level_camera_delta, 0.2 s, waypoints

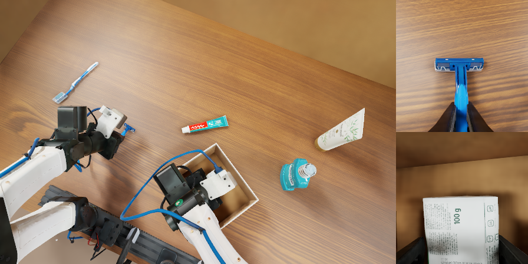R 28 749 68, 31 89 35, 54 14 -83, 57. L -238 763 212, 36 85 38, 83 -11 -54, 9. Camera 778, 0 96 29, 100 0 0

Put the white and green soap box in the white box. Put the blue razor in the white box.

R493485501501499500509 L509457502499499499494
